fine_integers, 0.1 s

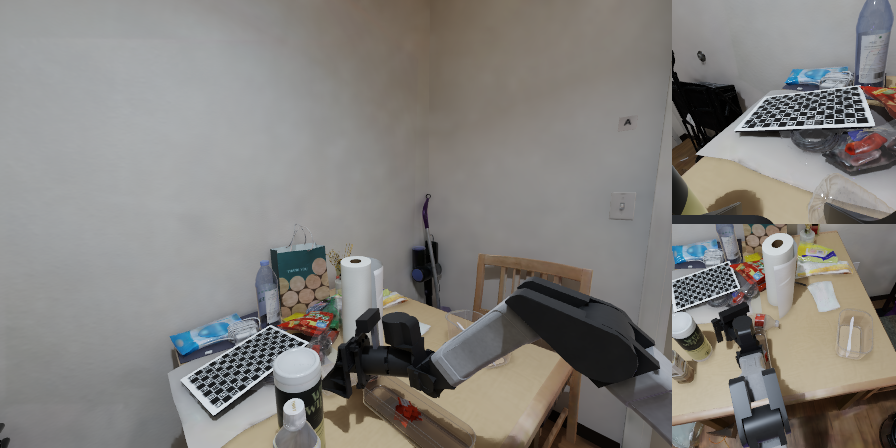R 621 138 89, 86 48 -18, 46 -87 -17, 74. Camera 164 455 525, 79 -60 -14, -61 -79 -4
62126,13808,8897,-20962,-3657,-16753,7375

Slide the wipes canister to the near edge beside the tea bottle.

66165,16319,9718,-20765,-3661,-17035,7389
